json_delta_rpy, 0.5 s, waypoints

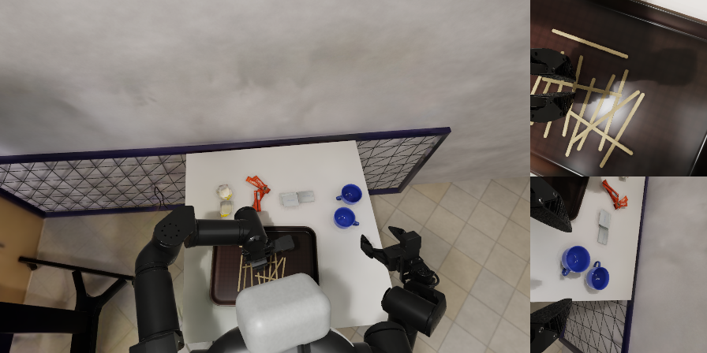R 377 -351 245, 79 19 -59, 24 -97 1, 92. L 323 50 32, 0 0 -100, -96 -27 0, 14. Camera 73 20 1316, 44 -1 -90, -4 -100 -1

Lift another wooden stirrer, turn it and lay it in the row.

{"left": {"position": {"x": 1.0, "y": -8.6, "z": -1.0}, "rotation": {"roll": 0.4, "pitch": -0.1, "yaw": -8.6}}}
